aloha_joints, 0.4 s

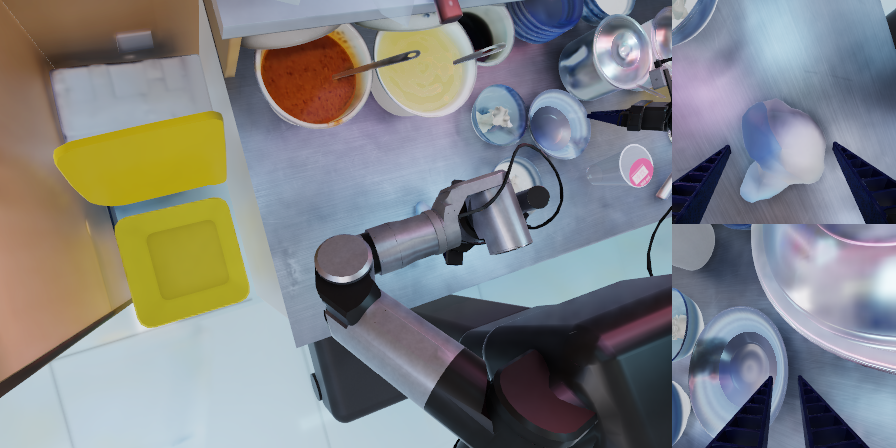R joints -10 -51 -22 -74 -80 85 -117, 364 -450 63, 43 42 -80, 13 -90 -41, 28. L joints -49 33 -62 -120 55 86 114, 203 -11 33, -11 -29 -95, -93 36 0, 103. Camera 278 495 887, -1 -30 -96, -25 -92 29
[-0.849, 0.576, -1.074, -2.095, 0.966, 1.507, 1.993, 1.00, -0.177, -0.894, -0.390, -1.288, -1.392, 1.475, -2.037, 0.27]

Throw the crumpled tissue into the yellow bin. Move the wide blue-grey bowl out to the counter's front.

[-0.820, 0.579, -1.096, -2.065, 0.936, 1.461, 2.024, 0.60, -0.221, -0.867, -0.347, -1.234, -1.363, 1.444, -2.054, 0.00]
